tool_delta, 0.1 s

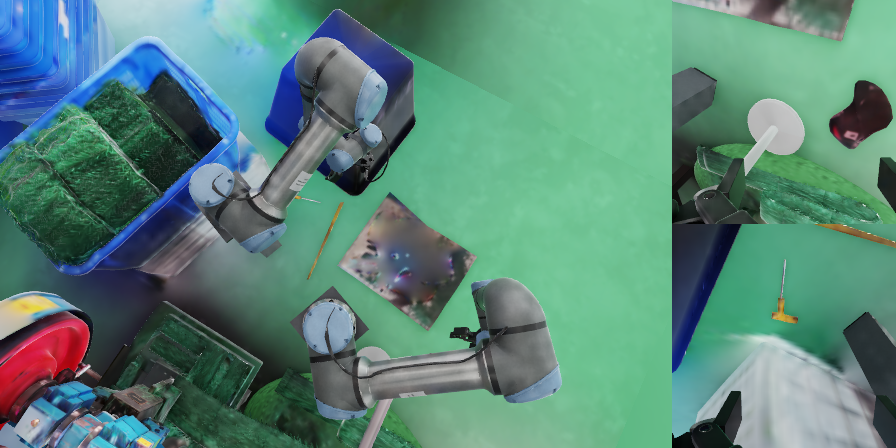R -27 1548 554, -45 89 -6, -14 -13 -98, 87. L 446 1587 -83, -44 89 -10, 83 37 -42, 88. Camera 1959, 0 98 21, 100 0 0

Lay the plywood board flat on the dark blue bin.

R563511551513512525500 L554539539492500475500
